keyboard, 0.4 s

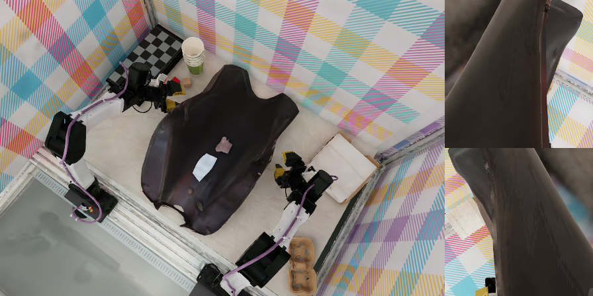R 214 1139 302, -37 41 83, -26 82 -52, 59. L -157 1125 538, 88 47 5, 42 -82 39, 59. Camera 1293, 0 96 29, 100 0 0

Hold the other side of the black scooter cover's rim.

R> d12 s6 e2 L> a9 w8 q1
